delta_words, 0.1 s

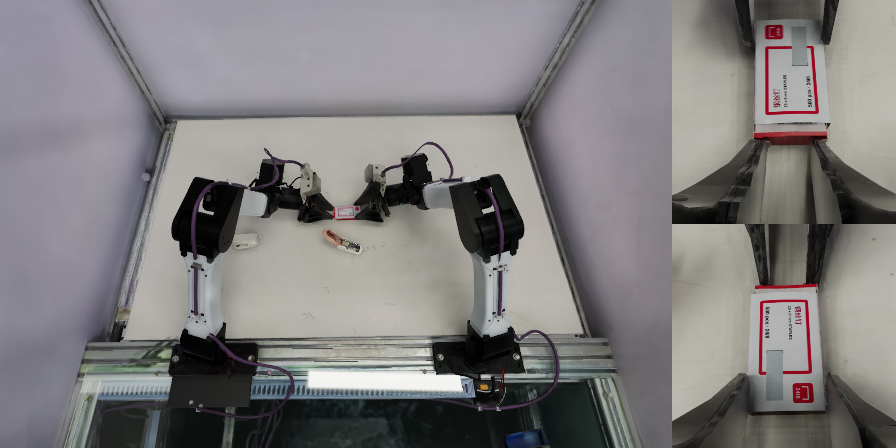R 48 922 553, -95 30 -1, 0 2 100, 41. L -31 928 551, 96 27 1, 2 0 -100, 22. Camera 946, -1 88 48, 100 1 0

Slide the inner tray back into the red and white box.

R right 0 tipaway 0 close 4 L right 9 down 4 near 1 tipaway 0 close 1
